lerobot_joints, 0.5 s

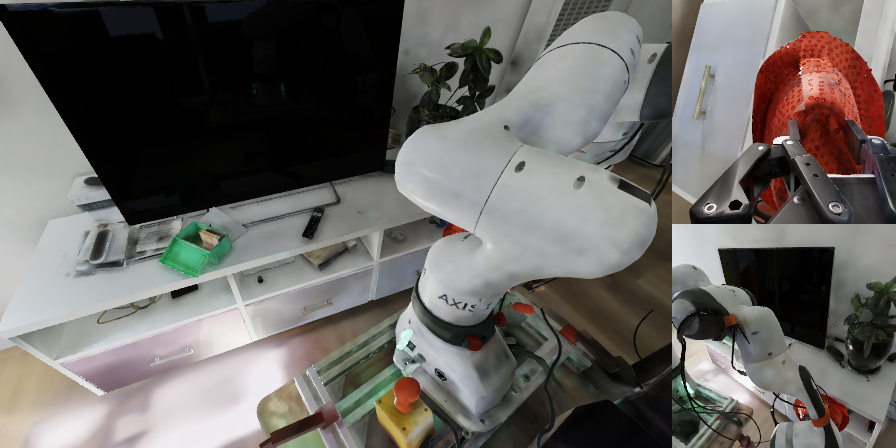R joints -74 67 -15 -96 81 104 -75, 195 -488 195, 83 23 -51, 49 13 86, 43. Camera -129 297 898, 62 -38 -68, -52 -85 0
{"j1.pos": -74.1, "j2.pos": 67.0, "j3.pos": -15.4, "j4.pos": -96.5, "j5.pos": 80.8, "j6.pos": 104.4, "j7.pos": -74.5, "grip.pos": 50}

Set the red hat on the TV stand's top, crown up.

{"j1.pos": -56.0, "j2.pos": 37.6, "j3.pos": -21.8, "j4.pos": -122.4, "j5.pos": 74.4, "j6.pos": 122.0, "j7.pos": -64.1, "grip.pos": 4}
